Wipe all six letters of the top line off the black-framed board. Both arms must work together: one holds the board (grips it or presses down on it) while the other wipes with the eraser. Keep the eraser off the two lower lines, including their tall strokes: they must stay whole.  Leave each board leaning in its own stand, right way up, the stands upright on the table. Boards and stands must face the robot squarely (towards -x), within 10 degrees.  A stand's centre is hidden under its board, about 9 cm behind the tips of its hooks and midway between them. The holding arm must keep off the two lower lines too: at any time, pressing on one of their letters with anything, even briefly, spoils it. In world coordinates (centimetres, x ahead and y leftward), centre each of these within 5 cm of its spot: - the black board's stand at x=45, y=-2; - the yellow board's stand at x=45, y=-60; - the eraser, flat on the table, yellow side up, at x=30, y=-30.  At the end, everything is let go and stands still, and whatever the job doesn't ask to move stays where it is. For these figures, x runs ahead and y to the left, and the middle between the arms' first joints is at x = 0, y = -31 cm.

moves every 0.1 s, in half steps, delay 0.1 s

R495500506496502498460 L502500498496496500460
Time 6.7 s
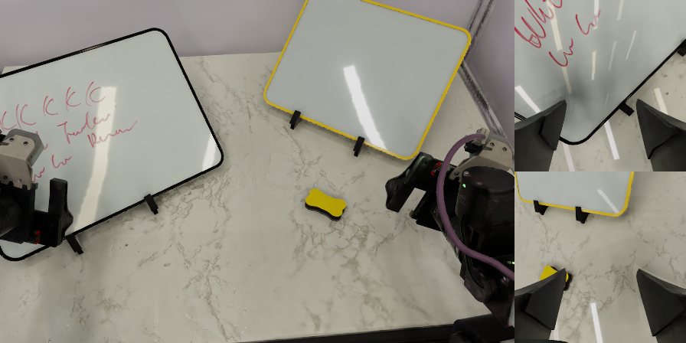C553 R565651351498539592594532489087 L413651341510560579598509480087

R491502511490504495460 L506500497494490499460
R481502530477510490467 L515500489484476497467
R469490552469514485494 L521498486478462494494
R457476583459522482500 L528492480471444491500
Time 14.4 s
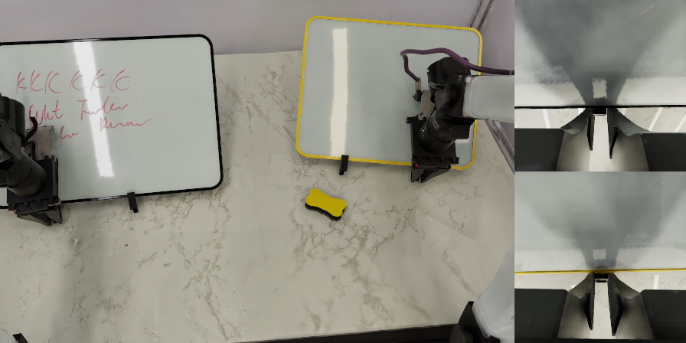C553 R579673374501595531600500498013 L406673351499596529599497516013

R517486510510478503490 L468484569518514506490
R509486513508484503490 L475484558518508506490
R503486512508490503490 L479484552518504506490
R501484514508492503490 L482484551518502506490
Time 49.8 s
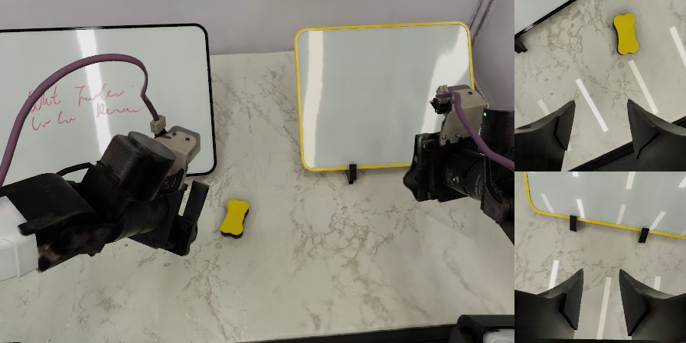C553 R565645354478560577596502527043 L469645331526575561592499461064

hold
hold
hold
hold
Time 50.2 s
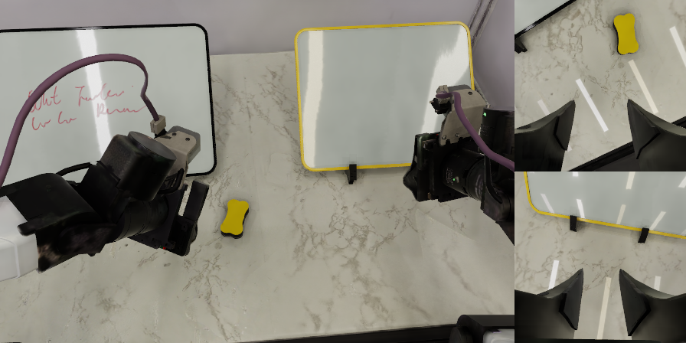C553 R565645354478560577596502527043 L469645331526575561592499461064

hold
hold
hold
hold
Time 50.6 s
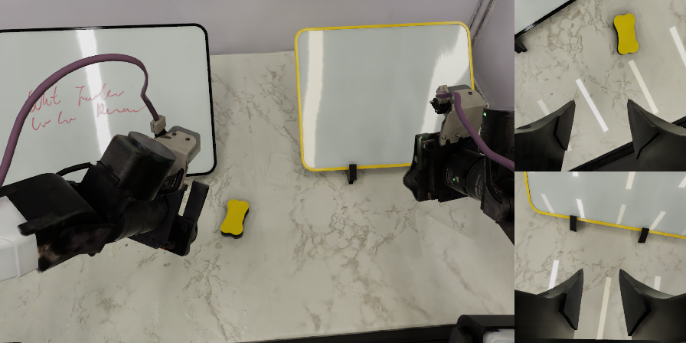C553 R565645354478560577596502527043 L469645331526575561592499461064

done
